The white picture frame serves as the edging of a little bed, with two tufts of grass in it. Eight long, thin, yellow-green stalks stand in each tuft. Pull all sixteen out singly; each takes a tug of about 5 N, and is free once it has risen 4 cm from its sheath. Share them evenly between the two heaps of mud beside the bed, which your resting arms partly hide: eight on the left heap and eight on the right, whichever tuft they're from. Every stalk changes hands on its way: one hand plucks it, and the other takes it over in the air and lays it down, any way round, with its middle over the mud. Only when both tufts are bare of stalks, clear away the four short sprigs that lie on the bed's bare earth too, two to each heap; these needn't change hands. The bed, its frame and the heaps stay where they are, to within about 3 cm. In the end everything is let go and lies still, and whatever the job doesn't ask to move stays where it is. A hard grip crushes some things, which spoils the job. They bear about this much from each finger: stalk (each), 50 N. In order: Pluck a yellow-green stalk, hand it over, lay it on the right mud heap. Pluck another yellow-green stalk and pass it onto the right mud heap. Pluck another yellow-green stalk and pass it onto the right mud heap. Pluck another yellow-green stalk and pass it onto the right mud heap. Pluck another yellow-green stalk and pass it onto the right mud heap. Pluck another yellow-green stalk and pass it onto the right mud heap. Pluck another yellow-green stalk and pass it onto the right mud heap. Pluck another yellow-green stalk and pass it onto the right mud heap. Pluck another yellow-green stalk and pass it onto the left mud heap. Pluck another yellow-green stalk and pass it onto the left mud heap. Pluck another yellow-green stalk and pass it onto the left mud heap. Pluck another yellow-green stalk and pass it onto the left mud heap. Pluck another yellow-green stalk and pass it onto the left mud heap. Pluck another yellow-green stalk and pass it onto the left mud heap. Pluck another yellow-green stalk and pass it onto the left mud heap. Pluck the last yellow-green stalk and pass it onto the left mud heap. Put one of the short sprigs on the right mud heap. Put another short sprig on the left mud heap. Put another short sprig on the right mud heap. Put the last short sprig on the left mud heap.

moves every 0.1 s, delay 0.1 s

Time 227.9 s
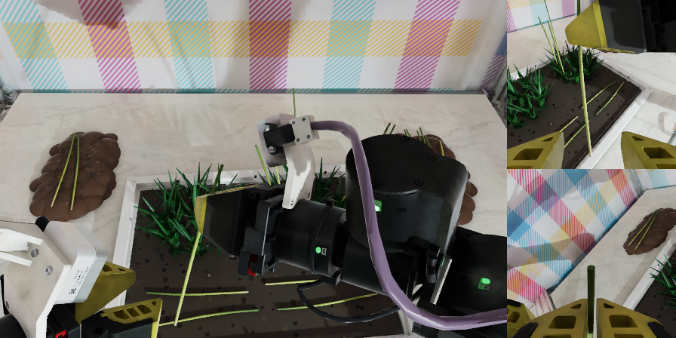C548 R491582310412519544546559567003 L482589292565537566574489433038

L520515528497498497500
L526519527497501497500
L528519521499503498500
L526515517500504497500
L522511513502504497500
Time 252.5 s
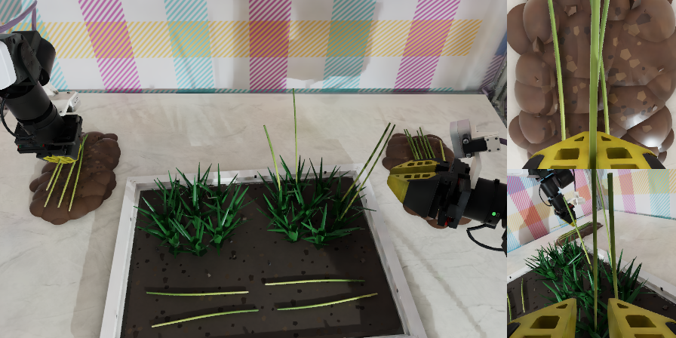C548 R552612346410508542542532585018 L419641381499598520600500508003

R492501503
R488502505
R487501507
R488499509 L501503501
R488496510 L501507501
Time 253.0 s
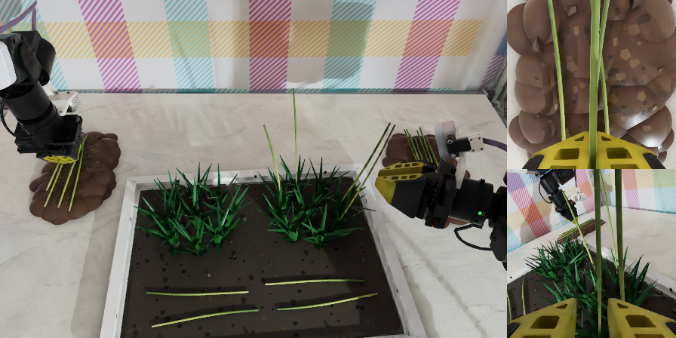C548 R547614347409509540541534585018 L419641381499598520600500508003

R489496510 L500511500
R489496510502502500500 L500516499
R490495509503502500500 L500518499
R491494508503502500500 L500518501
R495495506502502501500 L500514503
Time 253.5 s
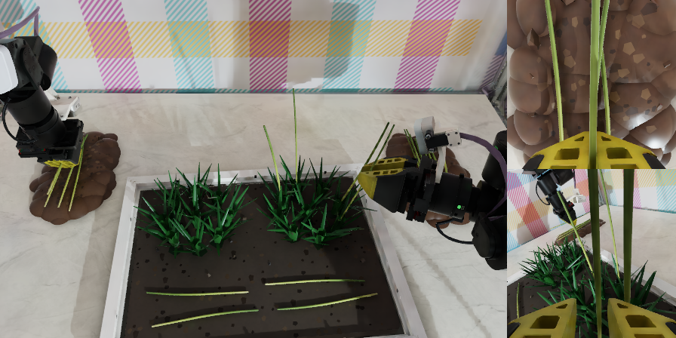C548 R543615350409510541542534584018 L419643380499598519600500508003

R498495505 L500510503
R500495504 L500508503
R500494503503501501500 L500507502
R500494502503500501500 L500507502
R500494502503500501500 L500507502
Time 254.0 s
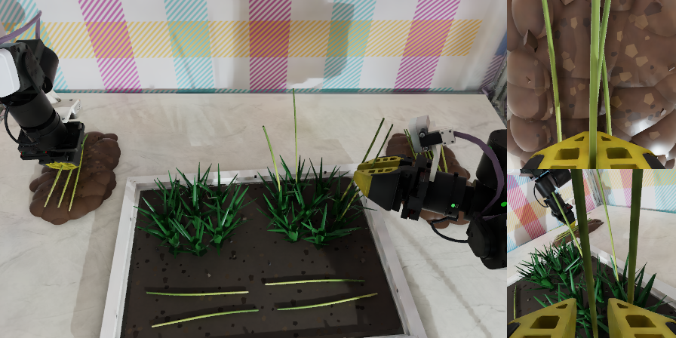C548 R542615351410510542543534584018 L419645381499598519600500508003

R500495502503500501500 L500507501
R500496501 L500506501
R500497500 L500506501
L500506501
L500505501
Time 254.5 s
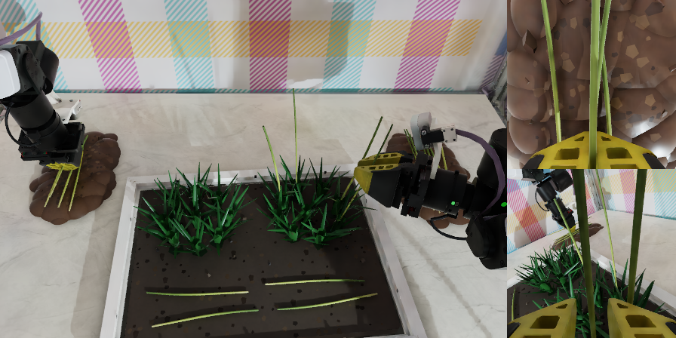C548 R542613351410508542542532585018 L419645381499598519600500508003

L500505501
L500505501
L500505501
L500505501
L500505501
L500505501
L500505501
R500501499500500500491 L500505501
R500501499500500500491 L500505501
R500501499500500500491 L500505501
R500501499500500500495 L500505501
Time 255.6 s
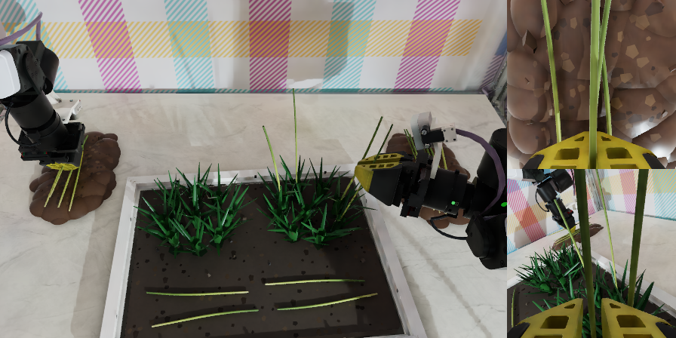C548 R542613351410508542543532585007 L419645381499598519600500508003

L500505501
R499500498 L500505501
R499500497 L500505501
R499500497 L500505501
R499500497499498500490 L500505501501500500519
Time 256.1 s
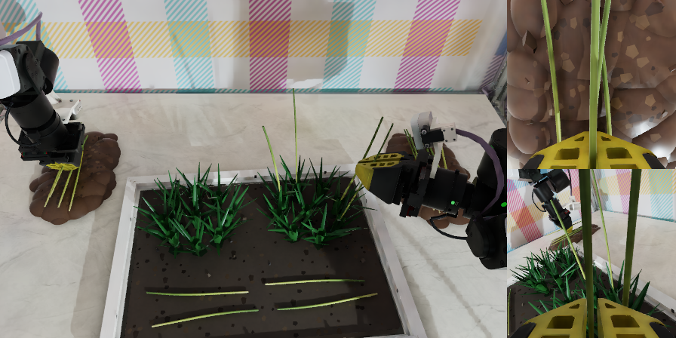C548 R542614352410508544544531584005 L419645381499598519600500508003

R499500497 L500505501501500500519
R499500497 L501506501500500500514
R499500497498498501500 L504505501
R499500497498498501500 L504505501
R499500497498498501497 L504505501
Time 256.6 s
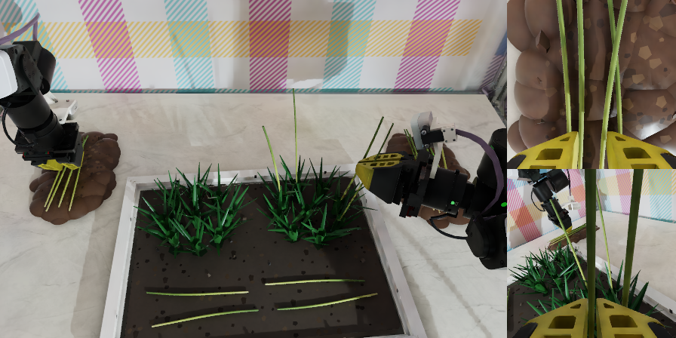C548 R542614352411508544544530584003 L417645381497598519600501509019

R502485501504499501497 L506490500503503497500
R505470505509500500497 L506475499507506496500
R508451508510500500497 L516453486513511493500
R511432511510500500497 L527432473519516490500
R515414511512500500497 L540423457523518488521
R517404511514500500497 L547418456530519488521
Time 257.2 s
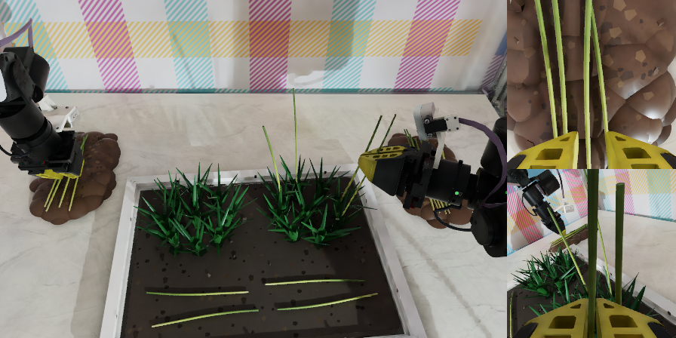C548 R544602354409506542542529586003 L422638369506597524600494500029

R501432499505503499497 L552426453531519489511
R487466488493505500497 L557438451530519489500
R471490477486506500497 L558445450529519489500
R461497473486508499497 L557447448528518489500
R457505470485511499497 L555445447529518488500
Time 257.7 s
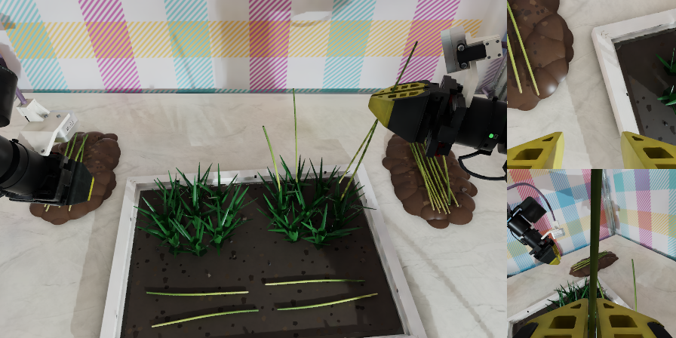C548 R537581347407503535535527590003 L439622345522587545597486480038

R458510471484514498497 L555444446528517488500
R456511472483516498497 L554446443527516487500
R455510472484517497497 L554449440525515486500
R455510472484518497497 L551452438523513486500
R456511474484520496497 L546454439522510487500
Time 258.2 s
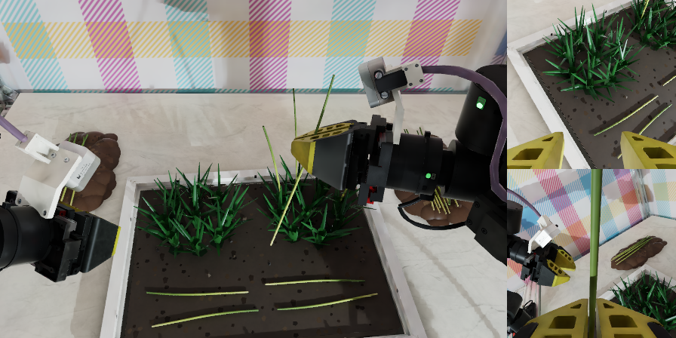C548 R509579322405510528530546584003 L465605315549564559584485447038

R460511480485521496497 L540456444520507487500
R465510485487522496497 L533459449519503487500
R477503497492522497497 L519464466516497488500
R483496506496521498497 L510468481513492488500
R494492518500519499497 L497473502509487489500
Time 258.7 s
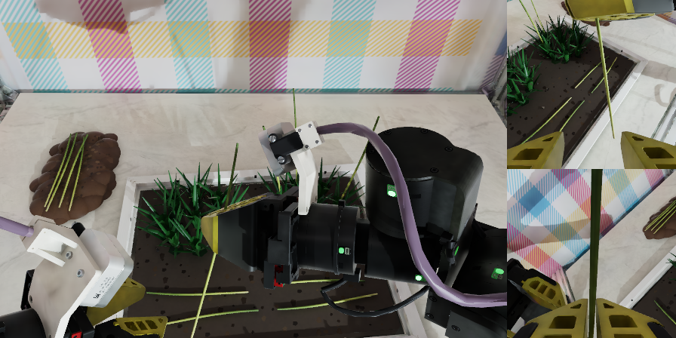C548 R491584305406521527534560572003 L483596290568549555566491426038

R501492523503517499497 L493475510507487489500
R506492523505515499497 L492478512505490490500
R505492520506512499497 L494480508504493491500
R504491518507511500497 L496482506503495491500
R504490517507510500497 L497482504502496491500
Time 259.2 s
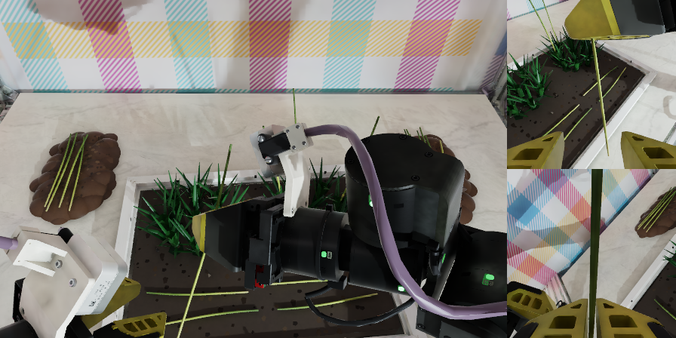C548 R490584307409523534541562566003 L482594291563544564573494432038

R503490515506509500497 L498484503502497492500
R503491513506507500497 L499488501501499494500
R502495509505505500498 L500493500501500497500
R502499506503504499497 L500496500
R501499504 L501498499
